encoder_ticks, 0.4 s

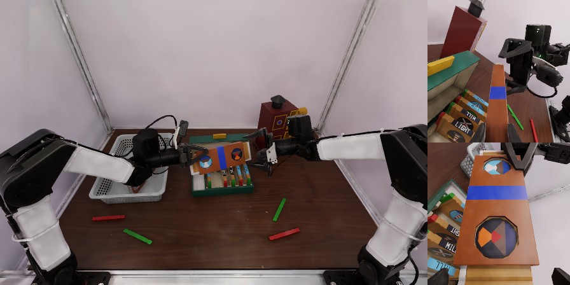R joints 21 101 59 11 -54 -89, 364 -116 177, 19 94 -30, 49 17 86, 94. L joints -35 102 49 48 37 -27, 336 43 200, 31 -95 -7, -81 -31 50, 21. Camera -176 10 659, 77 0 -63, 0 -100 0
2284,3197,2722,2178,1433,1039,94,1653,3213,2604,2598,2467,1741,21

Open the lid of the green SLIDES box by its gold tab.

2214,3151,2791,1958,1361,1018,93,1653,3208,2594,2622,2472,1745,0
